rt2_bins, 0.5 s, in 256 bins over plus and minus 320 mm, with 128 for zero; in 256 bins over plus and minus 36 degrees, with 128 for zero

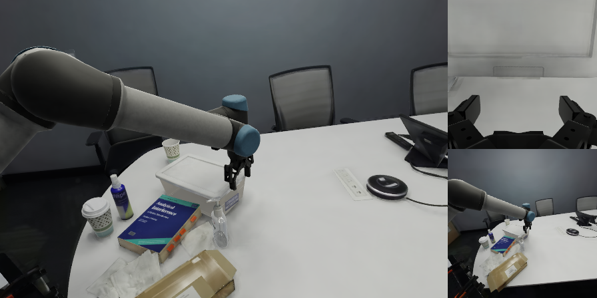R 784 -141 140, 0 0 -100, 100 -6 0, 85. Camera 134 -552 670, 72 52 -46, 54 -83 -9

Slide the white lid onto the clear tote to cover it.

0 128 126 154 128 128 128 0
